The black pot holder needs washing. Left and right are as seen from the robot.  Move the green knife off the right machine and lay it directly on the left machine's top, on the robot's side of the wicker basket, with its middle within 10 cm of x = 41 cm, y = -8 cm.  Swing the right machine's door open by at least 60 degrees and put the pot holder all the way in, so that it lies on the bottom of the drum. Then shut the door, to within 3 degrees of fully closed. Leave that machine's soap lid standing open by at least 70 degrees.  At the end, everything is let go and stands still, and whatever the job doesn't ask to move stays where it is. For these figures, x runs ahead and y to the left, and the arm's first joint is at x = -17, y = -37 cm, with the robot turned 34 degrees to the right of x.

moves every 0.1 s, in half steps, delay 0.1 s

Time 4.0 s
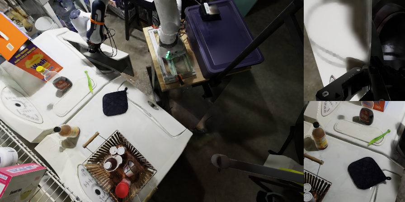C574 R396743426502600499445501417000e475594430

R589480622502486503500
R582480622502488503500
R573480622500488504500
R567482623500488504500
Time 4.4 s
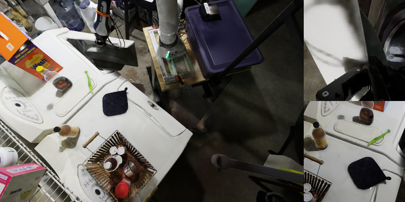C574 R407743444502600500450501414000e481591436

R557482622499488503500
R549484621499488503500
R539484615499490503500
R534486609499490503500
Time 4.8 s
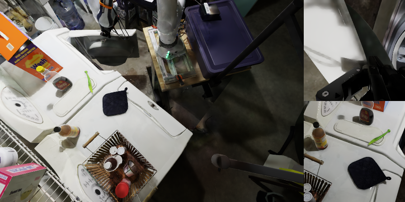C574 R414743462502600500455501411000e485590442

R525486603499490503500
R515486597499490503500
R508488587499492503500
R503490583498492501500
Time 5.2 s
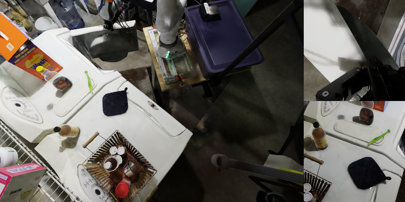C574 R417741477500600501458501409000e486590447

R501494575498492501500
R499498572497494499500
R496500566497494499500
R495502565496494497500
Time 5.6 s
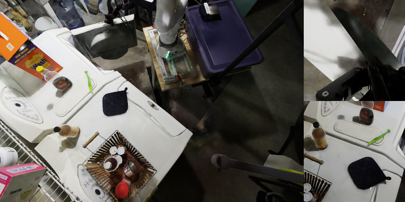C574 R417741488499600501461501408000e487591450

R495502558496494497500
R494502551496496497500
R494500547
R495500544497496499500
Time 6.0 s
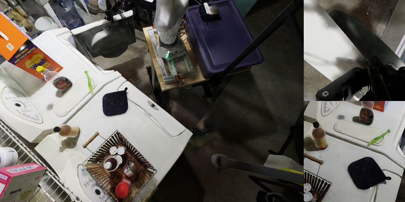C574 R416741495500600501463501407000e486593453

R494500542
R495500544
R495500540497496499500
R495500537
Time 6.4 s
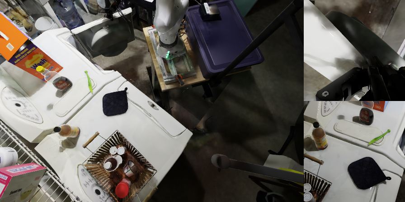C574 R415741501500600501464501407000e485594455

R499500526
R500498516
R502498508
R503498505
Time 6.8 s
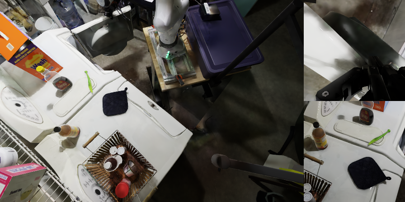C574 R414741503500600502465501406000e484595457

R505498504
R505498504
R505498504
R502498503
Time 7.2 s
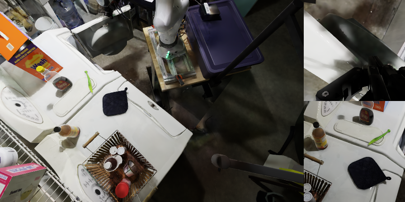C574 R414741504500600501465501406000e484595457

hold
hold
hold
hold
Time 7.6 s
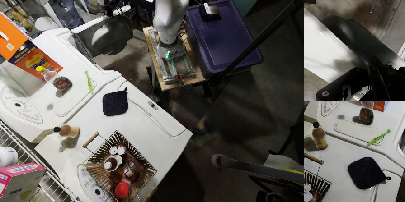C574 R415741504500600500465500406000e485595457

R499486498
R499474498
R501434497
R502396495
R500370468500504500500
R500360438501508502500
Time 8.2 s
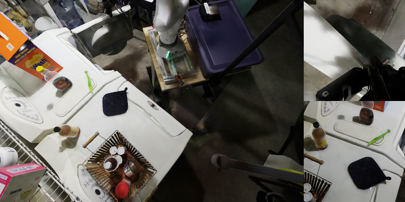C574 R413732505501600499465500406000e488592454

R498386386501518502514
R499420342503528501507
R501452314502534499509
R503468301502536499500
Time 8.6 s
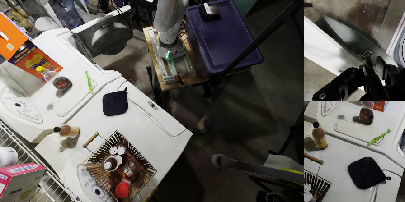C574 R410718488500600499457499410008e495585444

R506474306502538499509
R506472313503538501505
R507472320503540501509
R505470321504540503505
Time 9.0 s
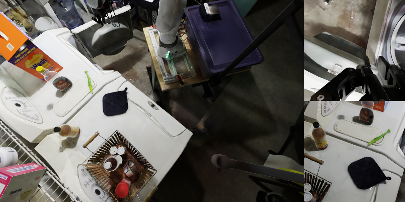C574 R407716458501600498443499418017e499582435

R504470323504540503510
R503472324504540503505
R503472324503540501509
R501474325503540501505
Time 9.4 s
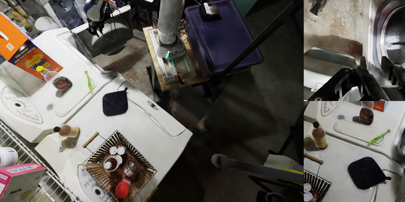C574 R405713431501600499430499429028e502580428

R499474326503540501509
R493472328503540501505
R489472329503540501509
R485474330504540500505
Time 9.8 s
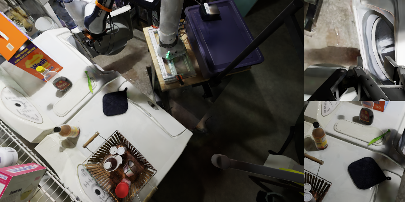C574 R404709403500600498418499443037e502580423

R480482333504540500510
R474490334504538500505
R467504347504534500507
R462514358504528500500
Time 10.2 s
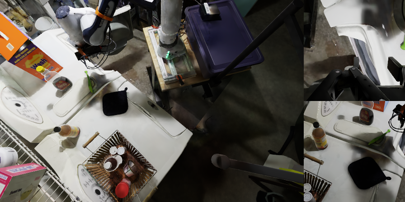C574 R403706377500600498409499458048e498582419

R454532377504520500500
R447544385504514500500
R446552404504508500500
R447554417504506500500
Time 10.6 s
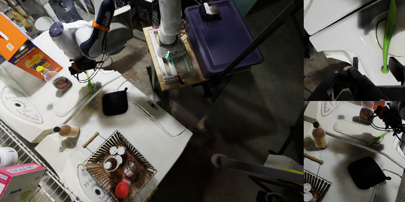C574 R398709359500600498407499463050e488587415

R455544440504506500500
R463534459504506500500
R474520478505504502500
R482510492506504503500
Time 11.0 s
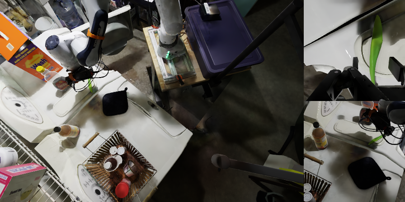C574 R393715350502600497407501464050e479593413

R488504500506504503500
R493500504506504503500
R496500505506504503500
R496502505507502505500
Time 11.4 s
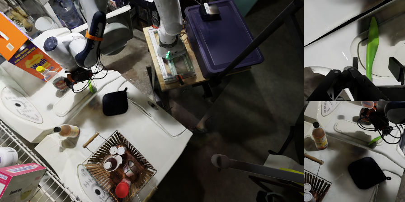C574 R392715350502600497406501465050e478594412

R497502504506502503500
hold
hold
hold
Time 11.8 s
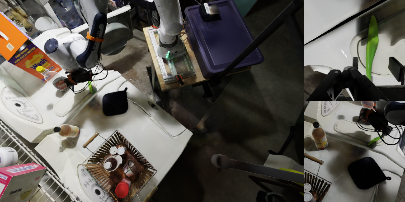C574 R392715350501600500406501466050e478594412

hold
hold
hold
hold
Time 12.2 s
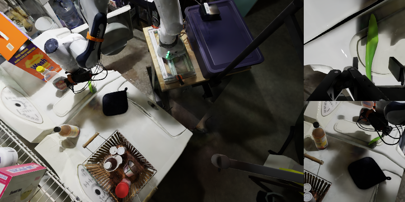C574 R392716351500600501406501466050e478594412

hold
R499504503
R497508506
R497508506
R494512510
R492514511
R492512511
R491514512
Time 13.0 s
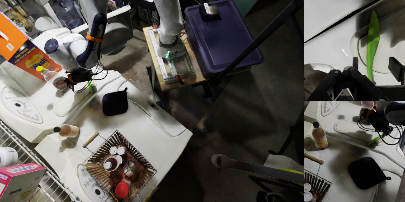C574 R391717352501600501406501466050e477594412

R488514511
R490512510
R487514510
R487514510
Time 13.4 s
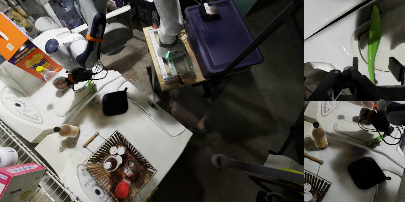C574 R391718354502600502406502467050e476595412

R486514508495498503500
R484514509495498503500
R484516509495498503500
R484514509495498503500
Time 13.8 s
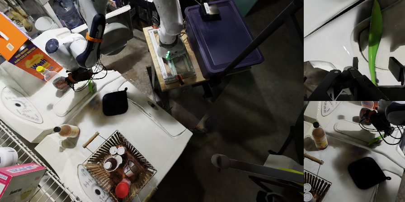C574 R390720356502600502405503468050e476595412

R486516508495496503500
R485518506495496503500
R487518505496496505500
R486520503494496506500
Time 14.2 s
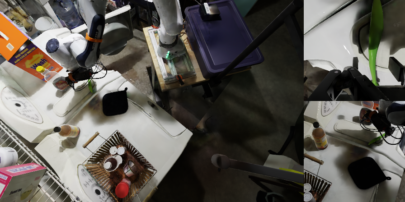C574 R390722357502600503405503468050e475596412

R488520502493496504500
R491518500495496503500
R493518499495496503500
R493520499495496503500
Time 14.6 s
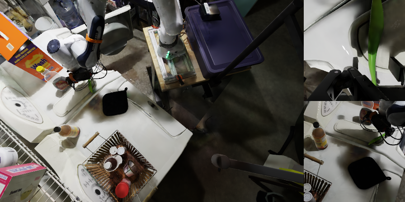C574 R389724358502600502405503468050e473597412

R492518498496496505500
R492520498496496505500
R492520498496496505500
R494518497495498503500
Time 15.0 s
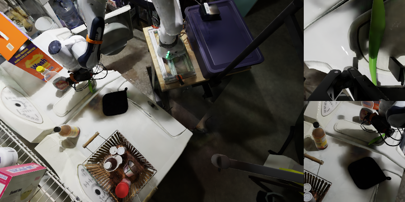C574 R389726358502600502405502468050e472598412

R494518497495498503500
R494520497496498505500
R494518497496498505500
R494520497496498505500
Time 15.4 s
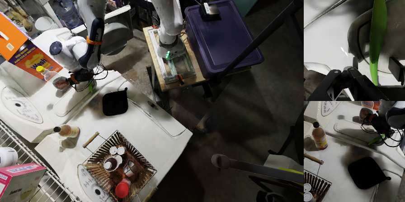C574 R389728358502600502405502468050e472599412

R500500500500500500500
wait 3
R499498498500500500493
R499494498500500500493
R501494497500500500460
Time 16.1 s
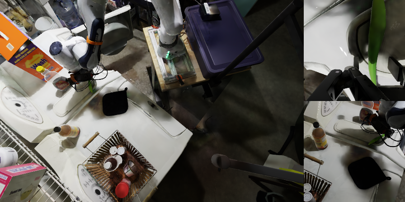C574 R388728358501600502405502468043e472599412

R502498499500500500460
R502498499500500500460
R505500502499500498469
R505500502499500498478
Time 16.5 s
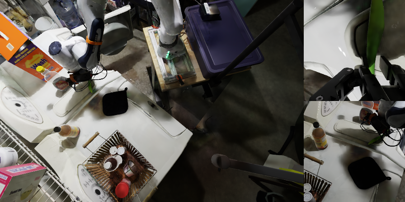C574 R388727358501600502405502468014e472599412

R505502502499500498486
R505502502499500498487
R505502502499500498487
R505502502
R505502502
R505502502
R505502502
R508492502
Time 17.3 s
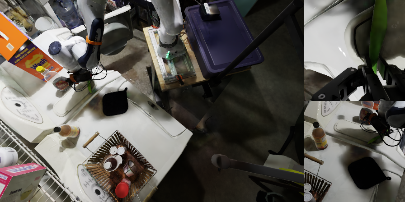C574 R388727358501600502405502468014e472599412

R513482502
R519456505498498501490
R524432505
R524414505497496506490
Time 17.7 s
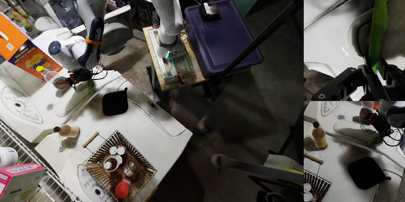C574 R390726358503600501405503468014e474597412

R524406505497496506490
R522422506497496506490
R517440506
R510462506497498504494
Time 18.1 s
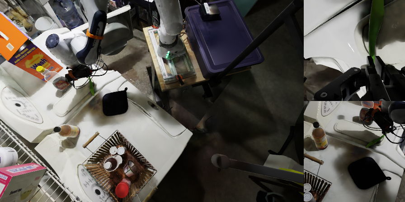C574 R392715358501600501406502467000e480592413

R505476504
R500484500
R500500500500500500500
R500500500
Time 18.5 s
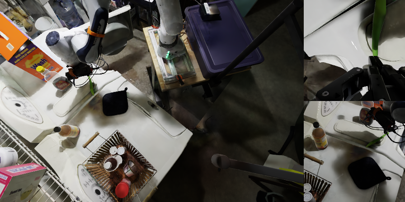C574 R394714359502600501406502467000e482591413

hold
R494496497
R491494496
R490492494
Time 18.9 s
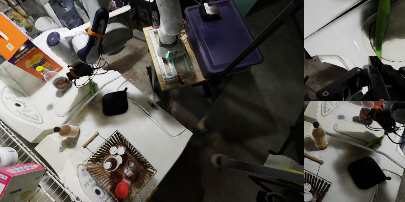C574 R395715360503600501406503467000e482591414

R490492494
R487498489497500504514
R485504481497500504513
R483514473498500505533
R478522464497500506525
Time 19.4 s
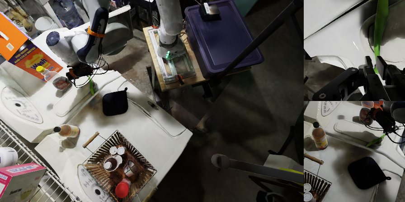C574 R394715358502600500406502467014e481591414

R478532464497500506532
R476538465499500507526
R477542471501500506518
R478544478501500506510
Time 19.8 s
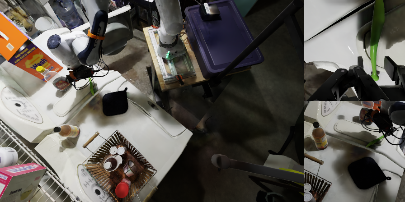C574 R393718355501600499406501467045e479593413

R479546482
R480546488
R479542491
R479538491
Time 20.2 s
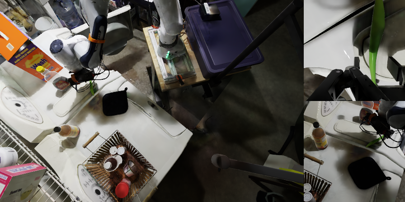C574 R393724353501600498406501466046e476596412

R482526492
R482518492
R483512494503502505460
R484508495503502505460
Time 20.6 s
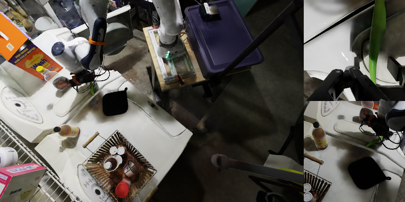C574 R392726353502600498406501467043e474597411

R485508494503500505460
R486508496503500505465
R488508495502500503474
R494506497502500503483
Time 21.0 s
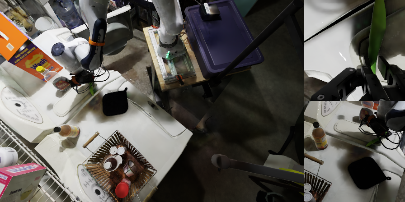C574 R391726353500600499406500467014e474597411

R495506498501500502486
R497506499500500500486
R498506501498500501486
R498506501
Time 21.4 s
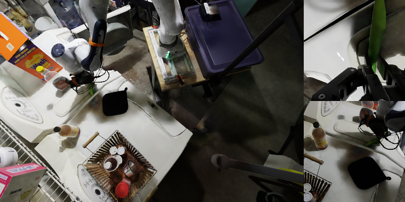C574 R390726352499600500406499467014e474598410

R498506501
R501506502
R501506502
R508490502
R514474504
R523446503
R531416506
R535408506
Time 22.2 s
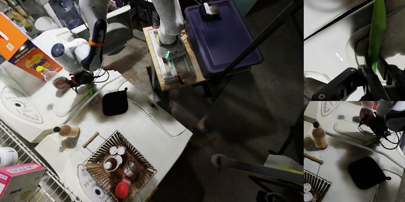C574 R390725352498600499406498467014e475597410

R542412509
R541434512
R537454514502500495490
R535470513501500493490
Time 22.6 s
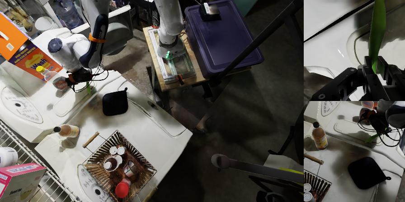C574 R391716351496600499406496467014e479593411

R531476510501500493490
R528478509501500493490
R525476509499500494490
R522476506
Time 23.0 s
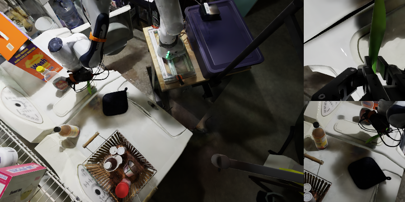C574 R393716352498600499405498468014e480592411

R516480505
R509488504
R505496502
hold
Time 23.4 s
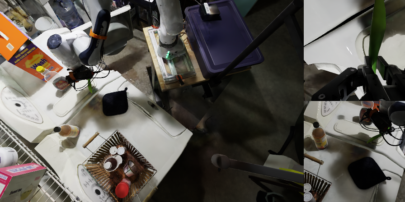C574 R395713353499600499405499467014e483590412

R497506499
R495506498
R494504497
R494504497
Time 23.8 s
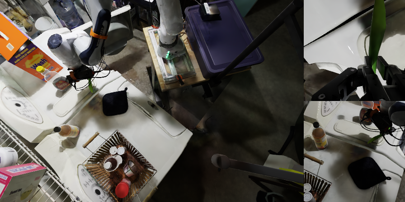C574 R395713353499600499406499467014e483590412

R495504496
R494504494
R494504494
R494504494
R494502494
R493502495
R493500495
R495500496
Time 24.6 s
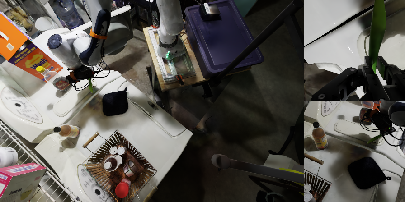C574 R395713353499600499406499467014e483590412

R496500497
hold
hold
hold
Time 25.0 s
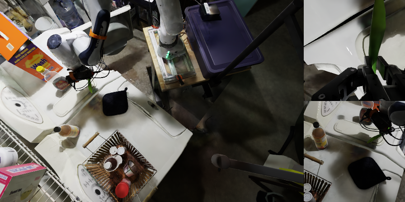C574 R395713353499600499406499467014e482591412

hold
R511498491
R521496484
R549488461
R575482442
R609476421
R633470410
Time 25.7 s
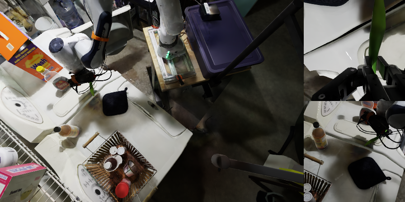C574 R401713344500600498406499465014e485590410

R646468405504500503490
R650472407504494503490
R649480410504488503490
R645488415504484503490
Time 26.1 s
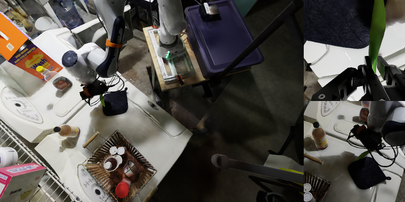C574 R422710325500600498408499460014e491588405

R642496414504482503490
R637500412504480503490
R633502410504480503490
R629502407503478505490
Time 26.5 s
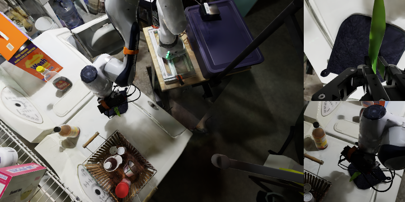C574 R444709308501600498414500449014e496587400

R625510405503478505490
R620518399503476505490
R613532391505482504490
R609544387504488503490
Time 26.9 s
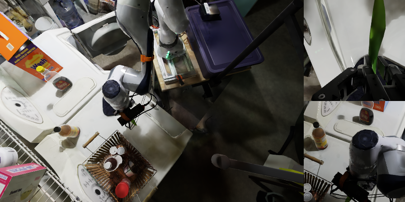C574 R465711293500600498422499438014e498589394

R598560388504496503490
R591570392
R571572405504502503490
R556568416505504504490
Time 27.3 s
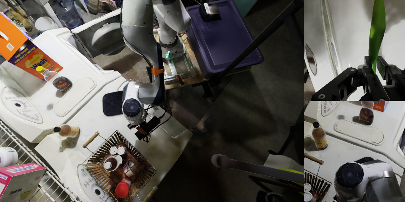C574 R483719277501600498424499435014e496596383

R534558433505504504490
R519548448505506504490
R506540465504504507490
R497536479504504507490
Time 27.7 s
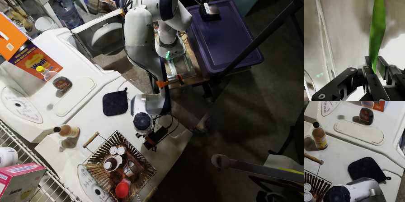C574 R490727268502600498424500435014e495603374

R492530490504504507490
R489528497504504507490
R486518499504504507490
R487512501502504508490
